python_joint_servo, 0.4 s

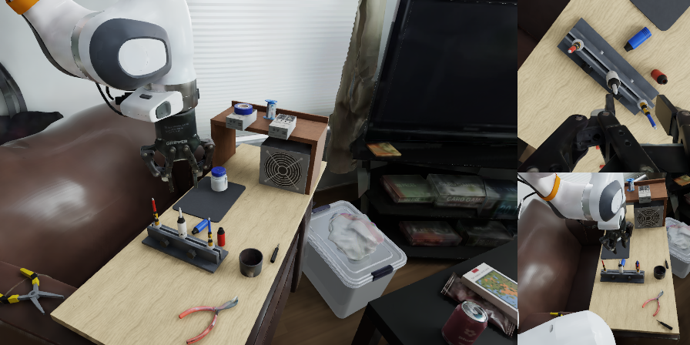R joints 27 6 -35 -143 9 149 124, 468 -76 402, 3 0 -100, 64 -77 1, 45. Camera 45 -392 744, 81 29 -52, 36 -93 4
arm.servo_j([0.471, 0.103, -0.618, -2.504, 0.156, 2.592, 2.168])
arm.gripper.move(0.045)

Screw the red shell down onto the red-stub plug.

arm.servo_j([0.416, 0.144, -0.596, -2.469, 0.170, 2.568, 1.752])
